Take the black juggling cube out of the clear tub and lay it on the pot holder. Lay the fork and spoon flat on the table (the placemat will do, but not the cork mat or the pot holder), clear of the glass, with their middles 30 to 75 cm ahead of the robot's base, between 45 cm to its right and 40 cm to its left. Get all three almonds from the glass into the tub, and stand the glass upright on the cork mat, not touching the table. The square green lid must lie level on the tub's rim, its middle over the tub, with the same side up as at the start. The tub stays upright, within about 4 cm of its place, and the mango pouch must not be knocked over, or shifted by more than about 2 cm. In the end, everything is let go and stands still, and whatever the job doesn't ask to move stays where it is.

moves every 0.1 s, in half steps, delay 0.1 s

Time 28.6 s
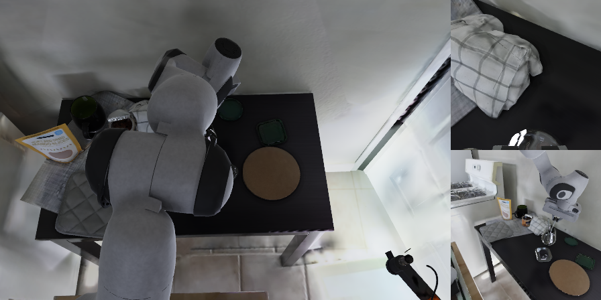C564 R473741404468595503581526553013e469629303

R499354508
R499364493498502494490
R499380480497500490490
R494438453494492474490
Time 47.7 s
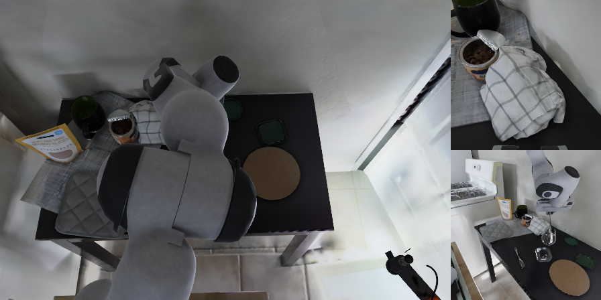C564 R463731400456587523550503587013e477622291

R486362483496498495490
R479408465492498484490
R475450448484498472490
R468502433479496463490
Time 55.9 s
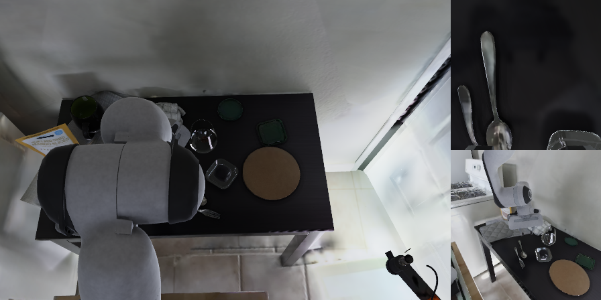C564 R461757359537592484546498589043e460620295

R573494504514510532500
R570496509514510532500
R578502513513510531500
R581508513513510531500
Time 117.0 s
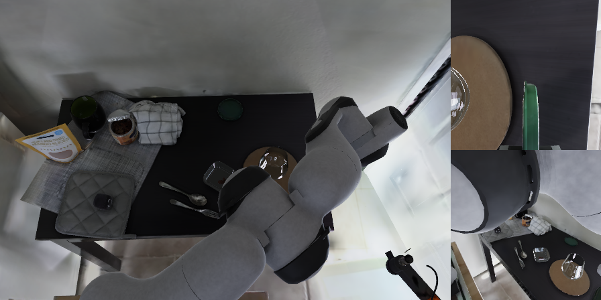C564 R566763364454589495588546509006e514661292

R491484495
R491484495
R493482495
R495482497
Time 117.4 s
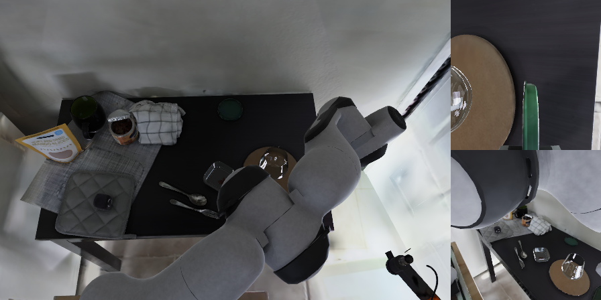C564 R565763364454589495588546507006e514660292

R497488497
R499494498
hold
R503506500
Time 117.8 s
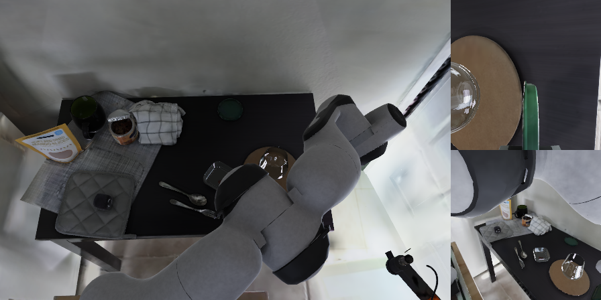C564 R565760364455589495589546507006e513657292

R503508500
R504506502
R504506502
R503504503
R503504503
R503504503
R503504503
R503504503
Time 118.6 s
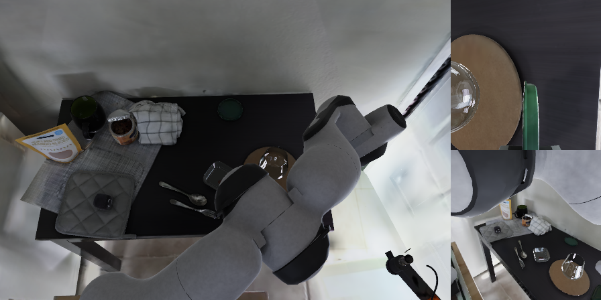C564 R565761363455589495589546506006e513657291

R504502505
R504500505
R504498505
hold
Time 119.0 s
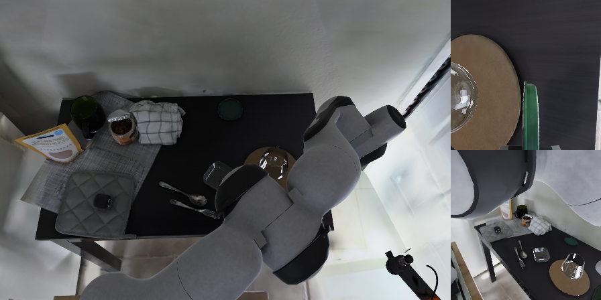C564 R565761363455589495589546506006e513657292

hold
hold
hold
hold
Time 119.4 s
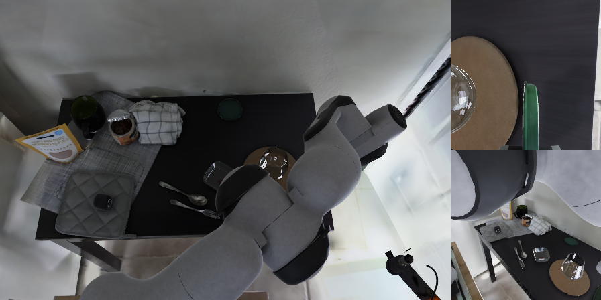C564 R565761364455589495589545506006e513657292

R490454498501500502500
R482410497501502502500
R476368494501504502500
R471338487500506500500
R461328481498508501500
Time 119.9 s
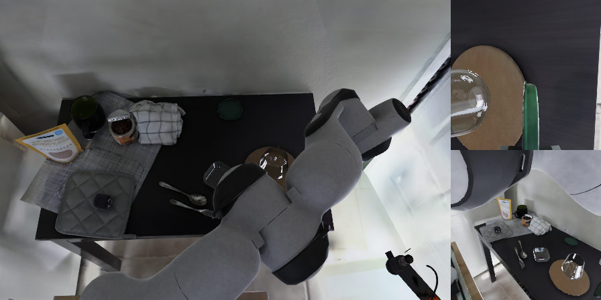C564 R565752366454589497589546507006e512653291

R451332473497510500500
R432348468497516503500
R415364464498520504500
R400400458497526505500
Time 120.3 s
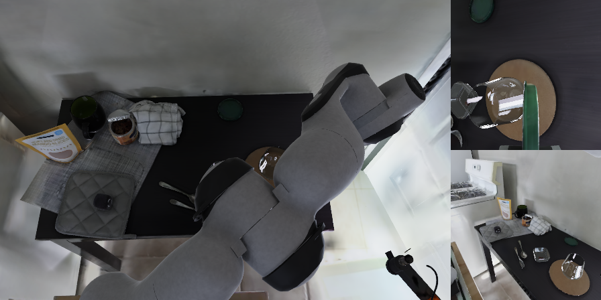C564 R560728367454589501589546504006e505639286

R392430455498528507500
R391454453497532505500
R389484455498532504500
R388506453498532504500
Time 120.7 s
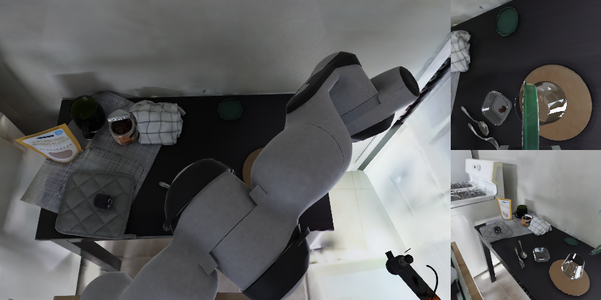C564 R547715365450586507586551494006e496626281

R388518453498532501500
R392534452497530503500
R396542454497530503500
R400548456497530505500
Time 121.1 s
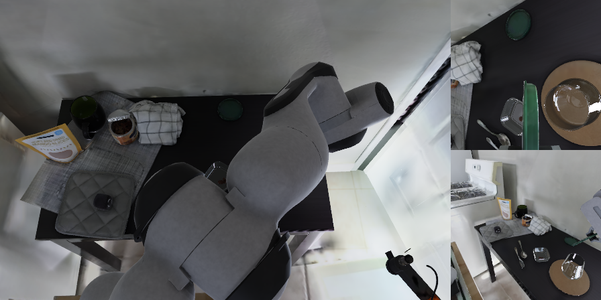C564 R533718363448584515582554484006e489619276

R406556456497528505500
R410562458495526504500
R414566460497526503500
R417568463496524501500
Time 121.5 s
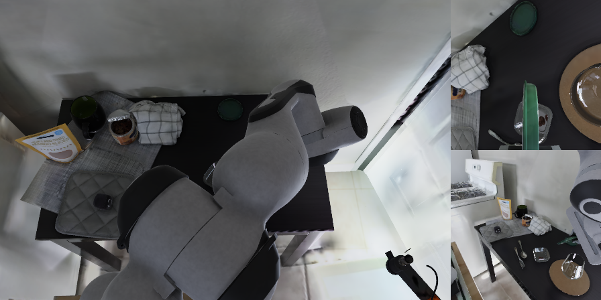C564 R521726361445580522576559474006e485616275

R417568463496522501500
R420568463496520501500
R421570465498520501500
R424572465498518501500
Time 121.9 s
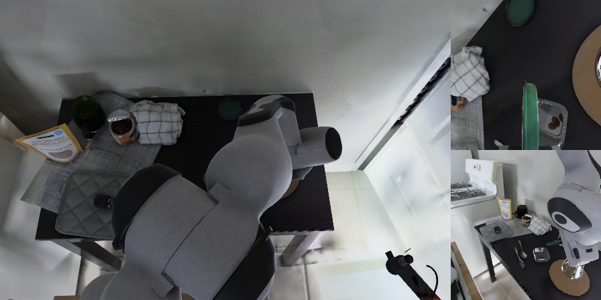C564 R510737359445578528570562465006e484616276

R428574467498518501500
R446558470497512500500
R454556476496508498500
R462550482497506497500
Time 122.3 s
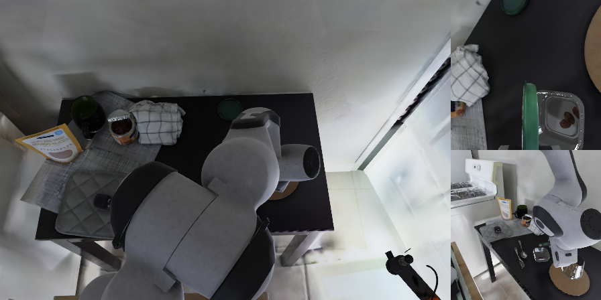C564 R500745357445576534565565460006e484617277

R467542486497504497500
R468542487
R473538489
R475536489498500494500
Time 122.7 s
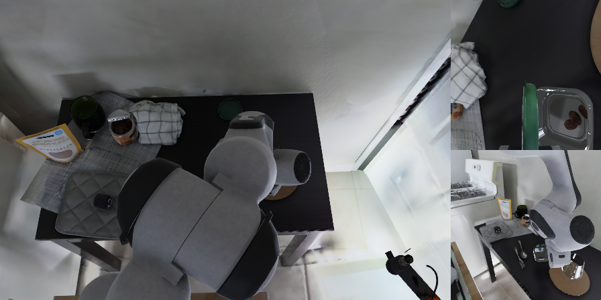C564 R497750358445576535563565458006e485619280

R481528487498500494500
R483526489498500494500
R485524489498500494500
R484524490498500494500
